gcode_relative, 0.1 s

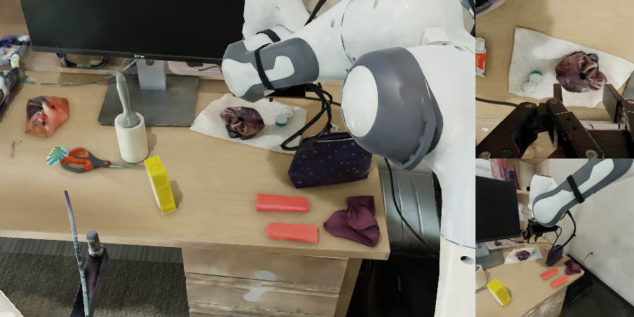R 777 91 194, 33 -2 -94, 14 99 3, 46. Camera -137 266 936, 70 -10 -71, -14 -99 0

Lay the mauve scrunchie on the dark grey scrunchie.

G91 G1 X0.6 Y-0.1 Z-0.5 A0.1 B-0.1 C0.1 S46.0
